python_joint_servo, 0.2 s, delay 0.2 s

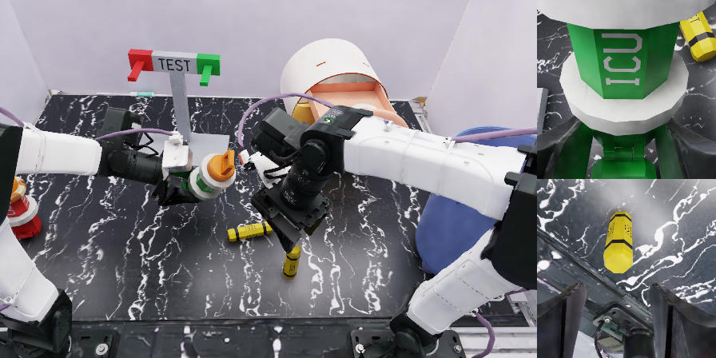R joints 53 80 68 -64 1 6, 155 -101 137, 17 17 -97, 72 -69 0, 49. L joints -15 91 46 -6 57 63, 304 96 90, 12 -90 -41, -96 0 -28, 46. Camera -254 -10 708, 69 -6 -72, -2 -100 6
right.servo_j([0.927, 1.398, 1.180, -1.110, 0.018, 0.111])
right.gripper.move(0.049)
left.servo_j([-0.265, 1.584, 0.795, -0.103, 0.997, 1.102])
left.gripper.move(0.046)

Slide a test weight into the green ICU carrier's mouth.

right.servo_j([0.935, 1.385, 1.159, -1.101, 0.018, 0.122])
right.gripper.move(0.050)
left.gripper.move(0.035)
